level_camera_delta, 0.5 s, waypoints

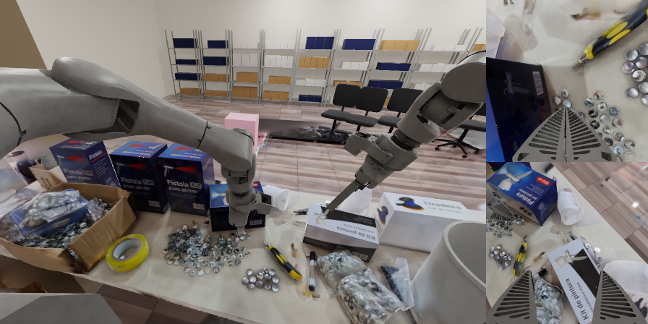R 315 412 476, -22 94 26, 76 0 65, 119. L 0 584 492, 1 98 21, -7 21 -97, 0. Base. Camera 635, 0 51 86, 100 -1 0

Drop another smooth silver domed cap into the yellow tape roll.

R500500500500500500500 L505529508 B500500500
